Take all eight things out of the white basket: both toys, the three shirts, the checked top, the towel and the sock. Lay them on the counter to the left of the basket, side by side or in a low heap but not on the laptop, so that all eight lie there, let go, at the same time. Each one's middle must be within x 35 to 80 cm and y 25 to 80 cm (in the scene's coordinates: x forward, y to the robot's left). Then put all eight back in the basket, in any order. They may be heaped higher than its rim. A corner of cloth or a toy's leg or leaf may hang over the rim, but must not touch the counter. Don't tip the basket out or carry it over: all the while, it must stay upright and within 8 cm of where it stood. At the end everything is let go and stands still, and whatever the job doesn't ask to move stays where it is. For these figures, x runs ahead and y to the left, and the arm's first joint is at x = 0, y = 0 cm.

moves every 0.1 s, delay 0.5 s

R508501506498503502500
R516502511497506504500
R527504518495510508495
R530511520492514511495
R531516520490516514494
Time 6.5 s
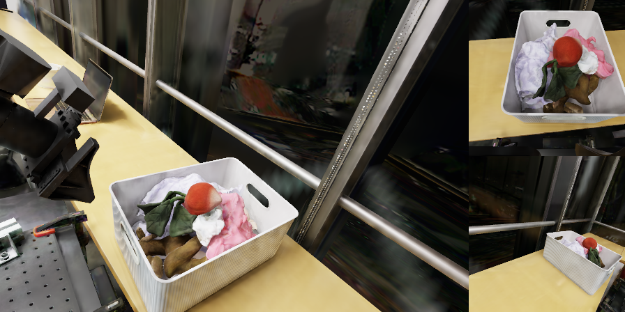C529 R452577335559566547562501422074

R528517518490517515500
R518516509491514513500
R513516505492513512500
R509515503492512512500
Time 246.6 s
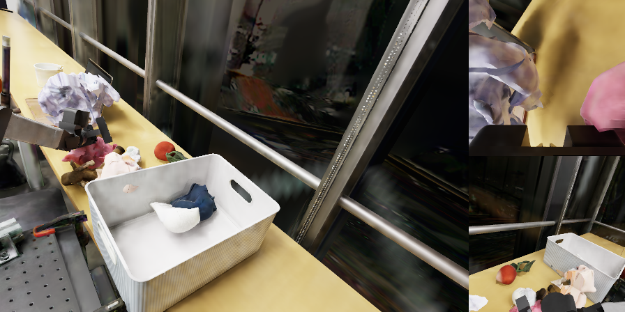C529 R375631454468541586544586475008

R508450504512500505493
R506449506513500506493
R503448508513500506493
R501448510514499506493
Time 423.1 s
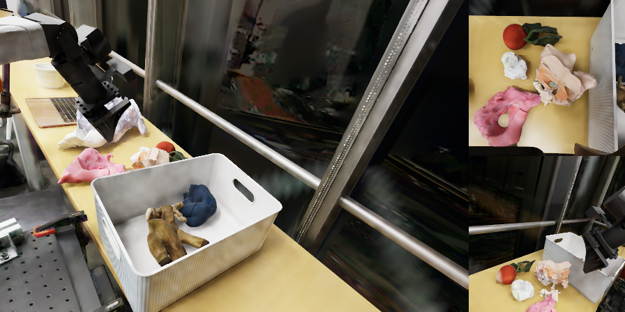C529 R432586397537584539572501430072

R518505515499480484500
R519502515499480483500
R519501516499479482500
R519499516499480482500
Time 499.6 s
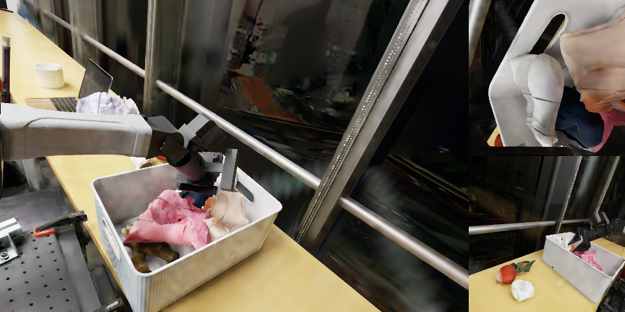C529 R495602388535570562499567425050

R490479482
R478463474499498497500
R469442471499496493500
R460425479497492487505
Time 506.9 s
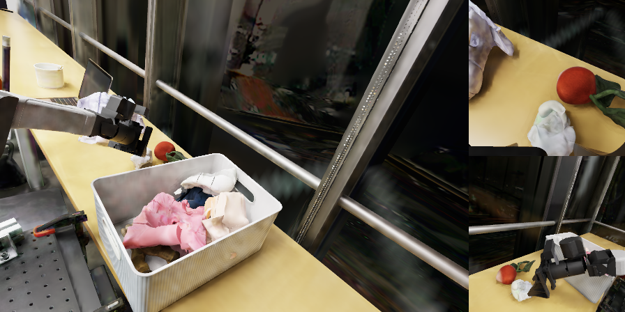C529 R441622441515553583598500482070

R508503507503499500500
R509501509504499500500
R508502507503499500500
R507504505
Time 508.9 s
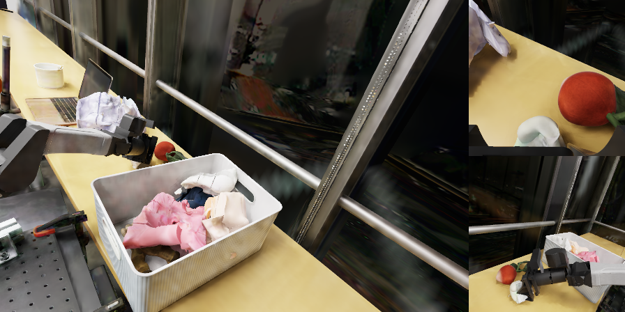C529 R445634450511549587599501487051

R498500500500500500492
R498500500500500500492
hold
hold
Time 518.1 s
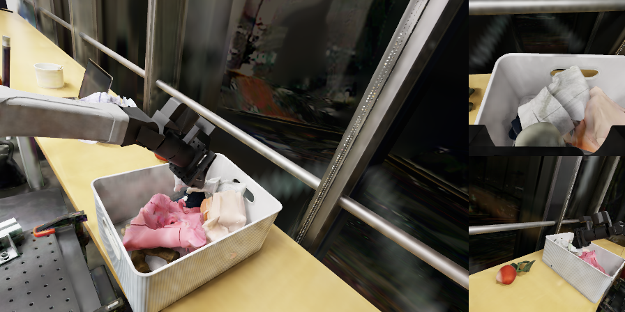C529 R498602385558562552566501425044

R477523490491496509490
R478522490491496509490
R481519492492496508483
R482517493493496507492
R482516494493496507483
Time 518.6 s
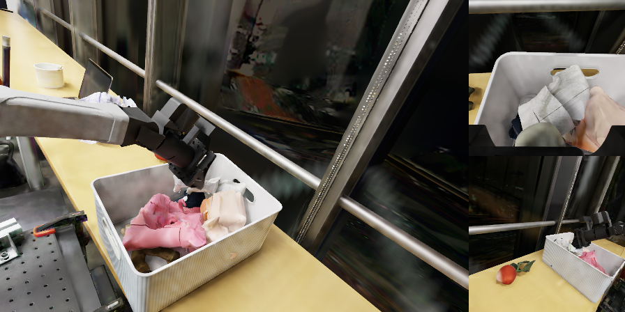C529 R497603385558563552566501425044

R482516495493496507483
R484514496494496506483
R493498504500497501492
R502482508504498496492
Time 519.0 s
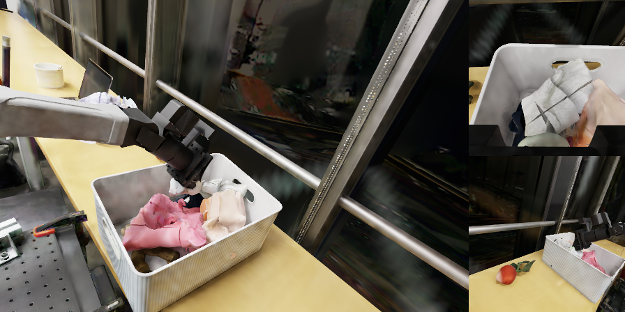C529 R496605384556565551567501425032

R507475512507498493483
R509474513508499493492
R509474513508499493492
R509475512507500493492
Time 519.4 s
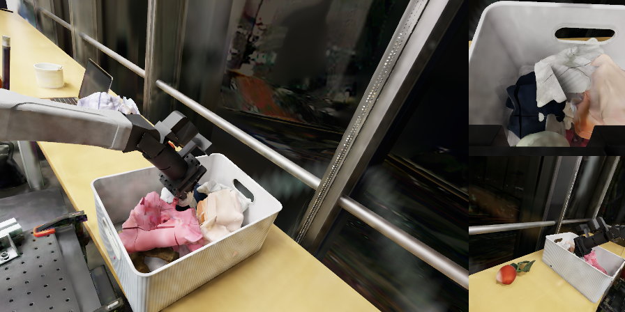C529 R490615379546578543568500427028

R507476510507500494490
R505479508506500495490
R503481506504500496490
R502485503503500498490
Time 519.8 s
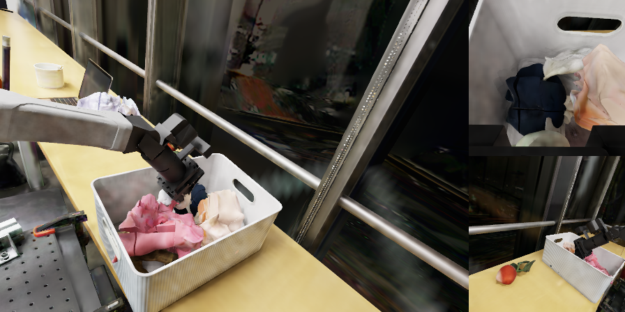C529 R490615379546577543568499427027

R500493501
hold
hold
R500502499
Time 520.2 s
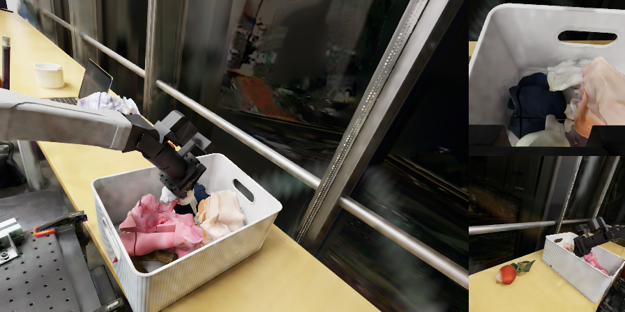C529 R491612381549574546569500427027

R500502499
R500502499
R499504498
R499505498
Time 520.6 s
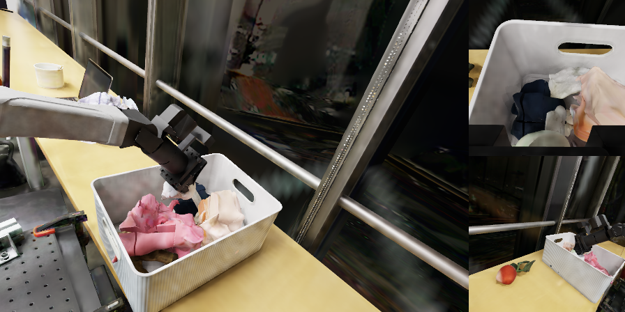C529 R492609382551572548569500428027

R499505498
R499505498
R499505498
R500505499499501501540
R500504499499501500540
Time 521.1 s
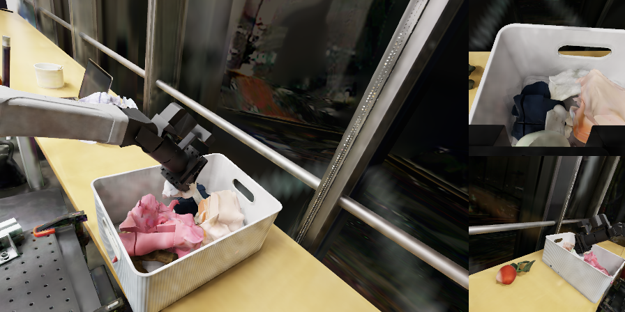C529 R492608383551571548569500428027

R500504499499500500530
R500504499499500500509
R500504499
R500504499
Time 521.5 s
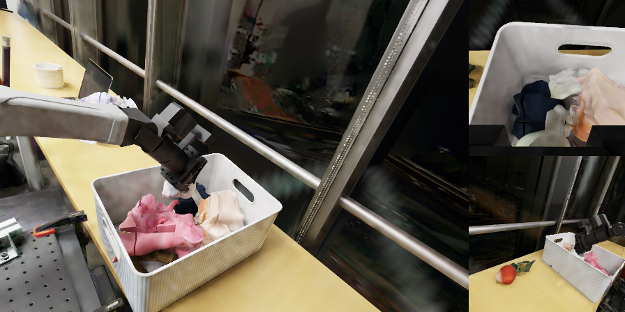C529 R492608382550572548569500428036

R500504499
R500504499
R500504500
R500504500
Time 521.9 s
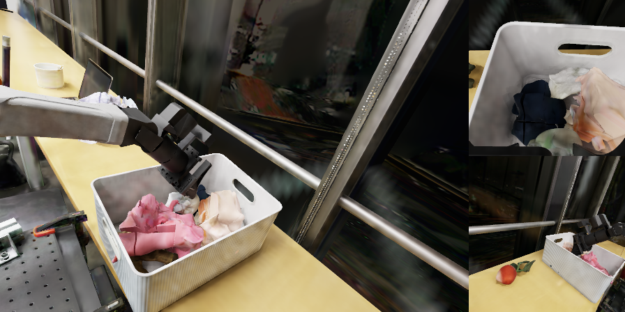C529 R492608382550572548569500427066

R499504500
R499504500
R499503500
R499503500
R499503500
R499503500
R500502500
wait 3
R493490493
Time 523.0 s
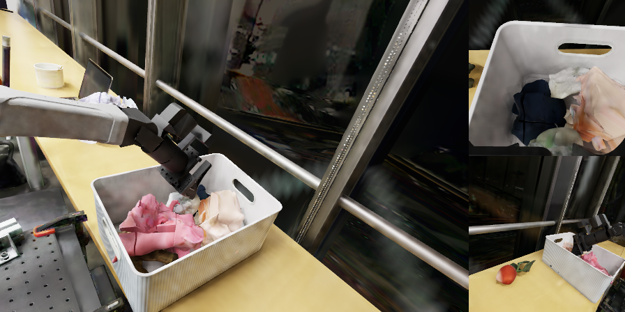C529 R491609382550572548569500427066

R485480486
R476463485498495496500
R472438490498490491500
R475423502498485485500
R477424509497481482500
R479438512494480482500
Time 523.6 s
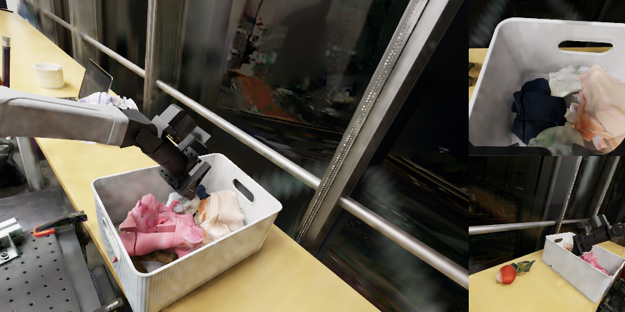C529 R490610381549573547569500427066

R482450512492480483500
R482460511491481483500
R482463512491480483500
R481466515492480482500
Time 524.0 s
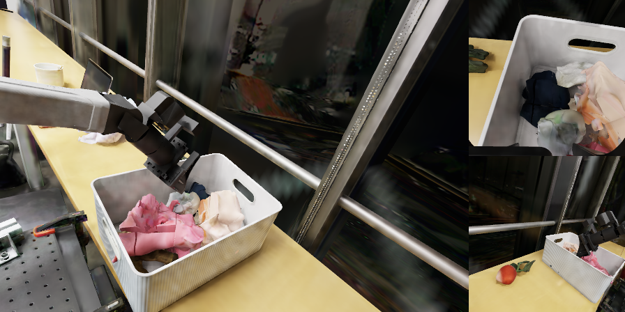C529 R483601380548573549576494435066

R480466518493480481500
R480469521494480480500
R481472524495480480500
R482475526496480479500
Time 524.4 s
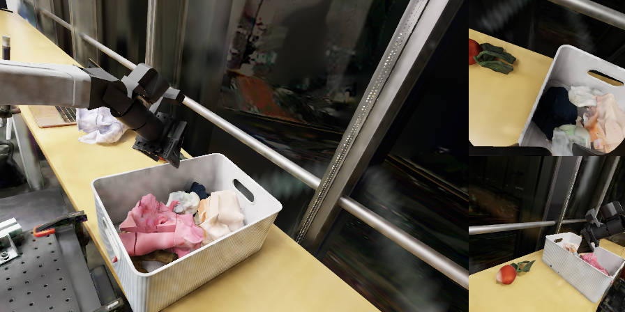C529 R476591387546570555586479454066

R483479527497480479500
R484484527497480479495
R484487528496481479495
R485489529497481479500
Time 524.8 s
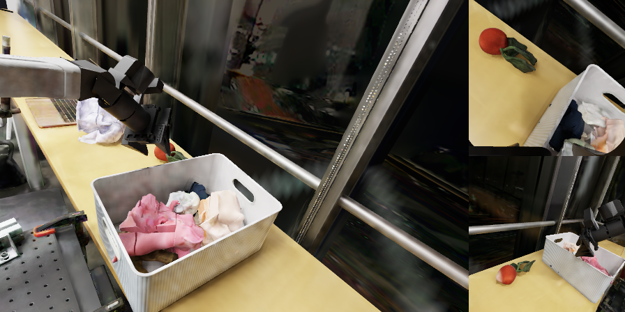C529 R467590396542569559590462480066

R486493531497481478500
R489504531497482478500
R492513531497483478500
R498522532498485476500
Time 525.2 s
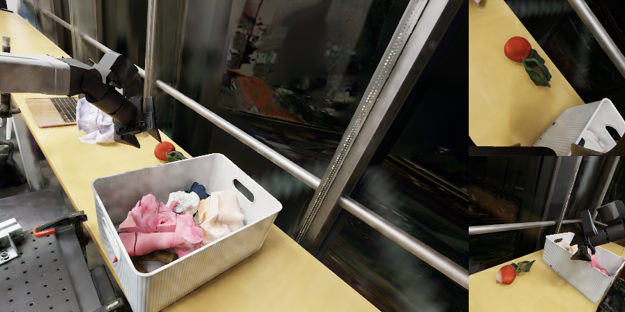C529 R459589405539566565585447503059

R502527532499486475500
R505516524501491480500
R510515521503493481500
R515512521505495480500
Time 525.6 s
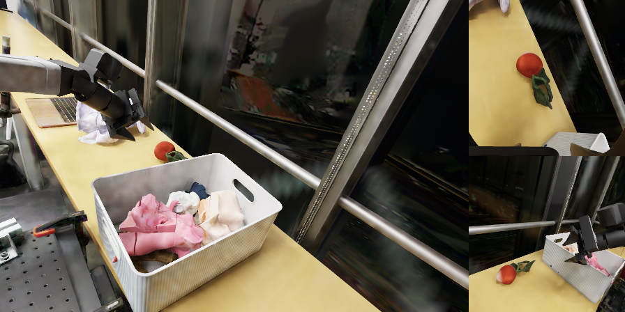C529 R453589414537560571573434518061

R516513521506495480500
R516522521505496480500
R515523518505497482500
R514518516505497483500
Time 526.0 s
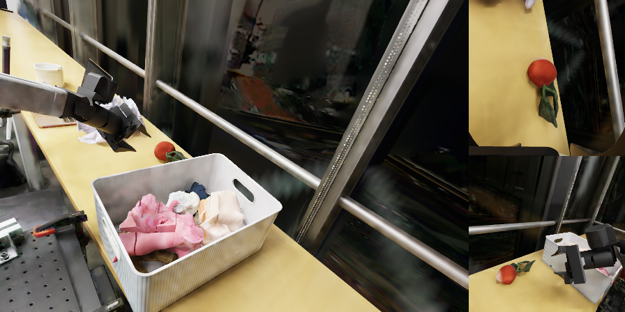C529 R450601422536557574557424532061

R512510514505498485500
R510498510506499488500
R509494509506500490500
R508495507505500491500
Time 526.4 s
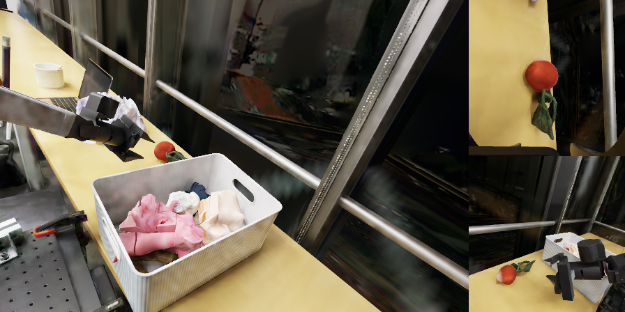C529 R454612428540548578540414533061

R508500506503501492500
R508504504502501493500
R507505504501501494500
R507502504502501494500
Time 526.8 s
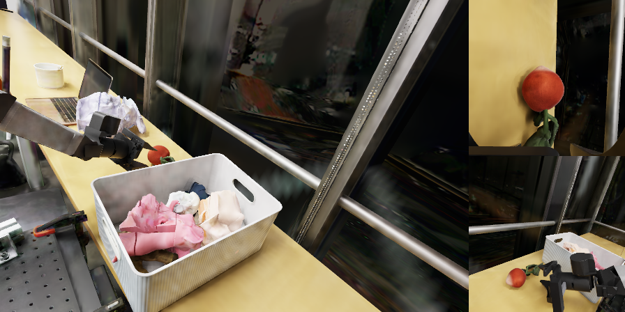C529 R456618430542543580531411532061

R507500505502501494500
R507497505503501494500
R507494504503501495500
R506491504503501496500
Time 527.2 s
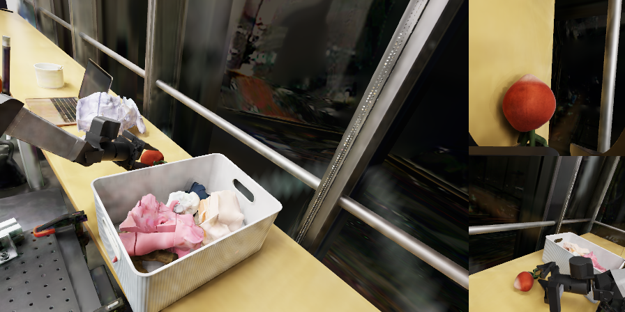C529 R457621432544539581525408531061

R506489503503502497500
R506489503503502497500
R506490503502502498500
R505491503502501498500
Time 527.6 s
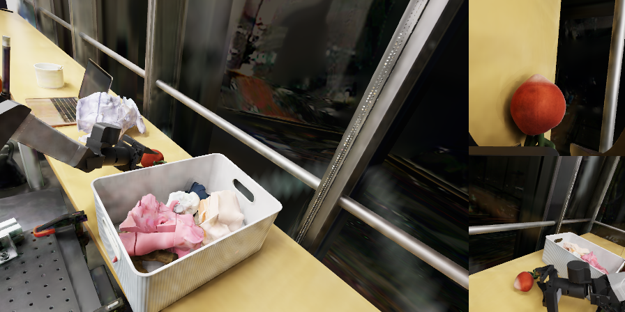C529 R457624433544538581522408531061

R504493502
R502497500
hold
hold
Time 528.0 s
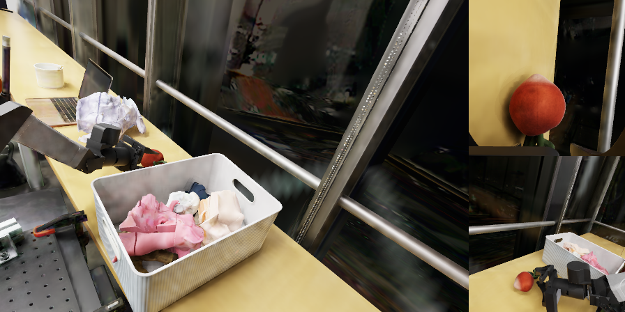C529 R458623433545536581520407530061

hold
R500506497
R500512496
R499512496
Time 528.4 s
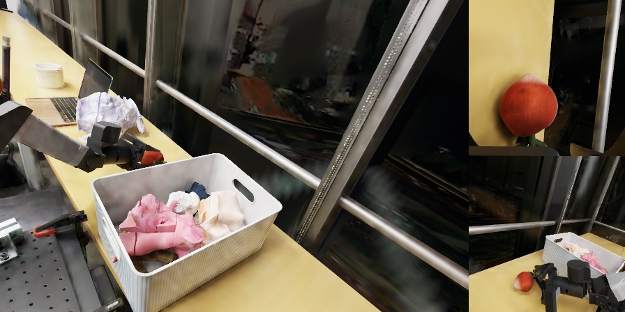C529 R458621434546534582519406529061

R502516497
R504518498
R506517499
R506512500
R508505502
R508500504
R508501505
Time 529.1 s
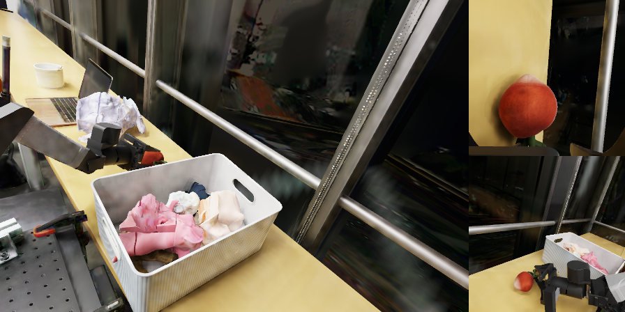C529 R459622434546533582519406527061

R508505504
R505508502
R503510500497499502500
R501509499497499502500
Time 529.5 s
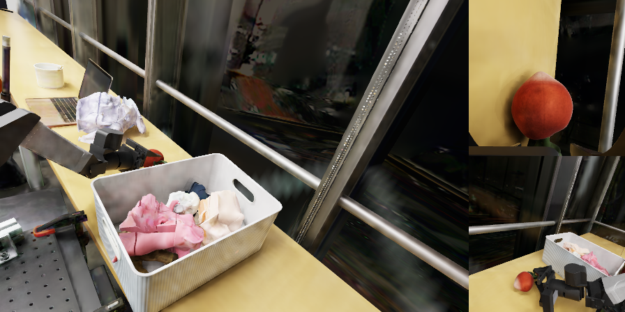C529 R461625434547534582519406528061

R500508499497498502492
R499508499497498502492
R499508499497498502483
R500507499498499502483
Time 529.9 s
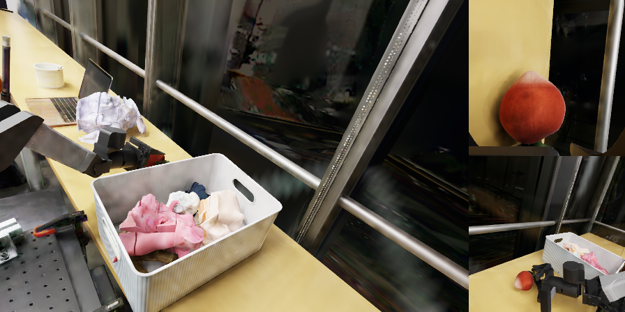C529 R463624436548532582518405526061

R500505499498499501483
R500503500499499501483
R499501500500499500483
R499499501501500500487
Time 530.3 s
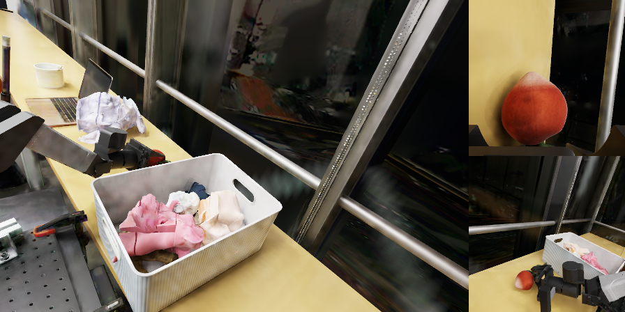C529 R463625436548533582518405527048

R499499501501500500492
R499499501501500500492
R499499500501500500492
hold
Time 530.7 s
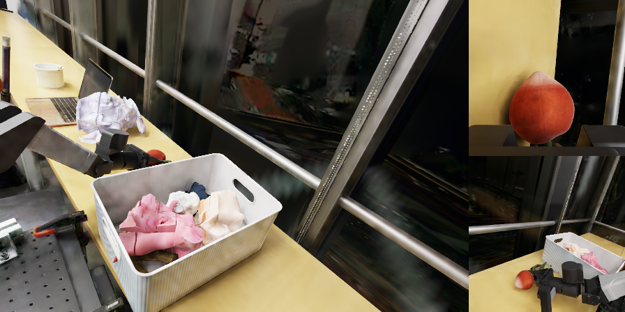C529 R463627435547535581519406529020

hold
hold
R499493499
R498487498
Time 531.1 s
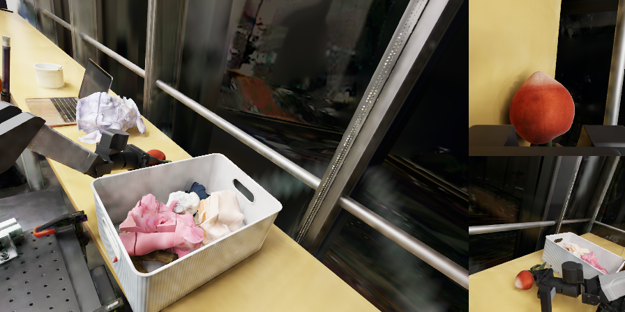C529 R463627435547535581519406529019

R498479497
R497471495
R497465494
R496459493
R497461496
R498465497
R499471498
R499477497
R499477497
R499476498
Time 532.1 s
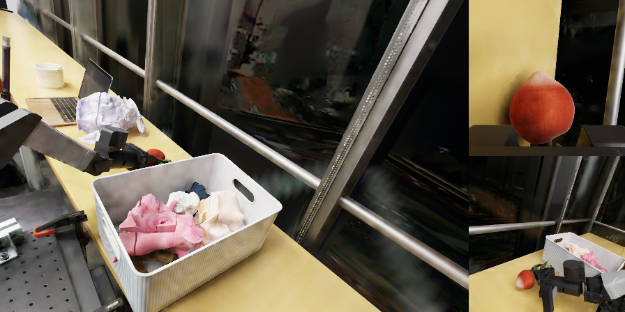C529 R463624434546537581520407531019

R500476498
R500480500
R500488500
hold
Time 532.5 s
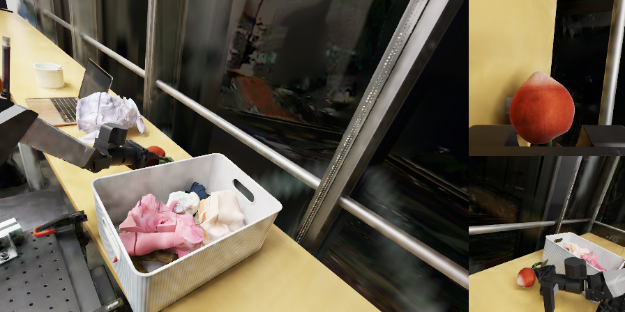C529 R463622434546536581520407531019

R500508499
R500509499
R500508499
R500507500
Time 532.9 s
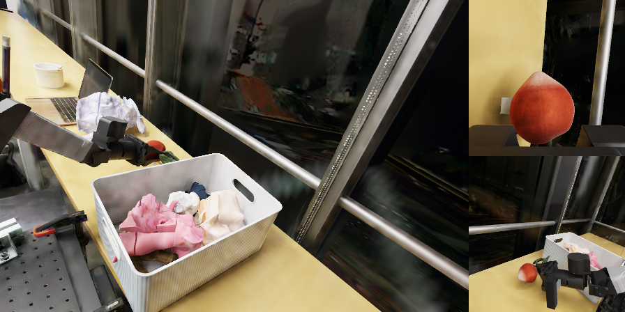C529 R463614434547533582519406528019

R500506500
R500506500
R500506500
R500505500
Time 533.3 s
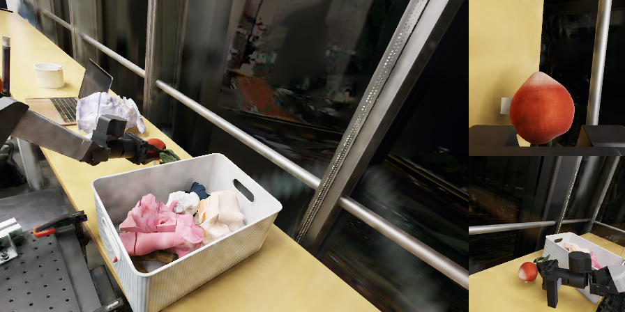C529 R462614433547534582519406528019

R500505500
R500493499498500500490
R499481498
R498463497497500501490
R498441497497500501490
R500416498499500501490
R502417501504500499490
R501413499504500499490
R506425489500501501490
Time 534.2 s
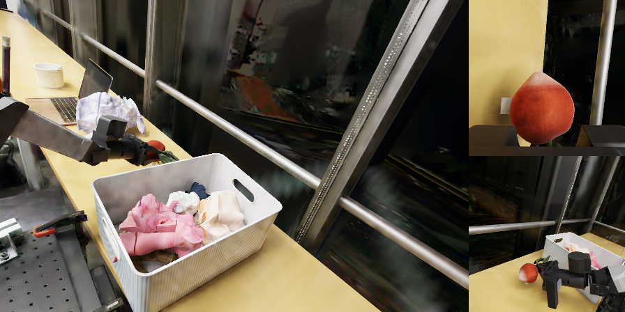C529 R462617433546537580520407531019

R513434481496503503490
R523447472495505503490
R531455465495507503490
R530465465496507503490
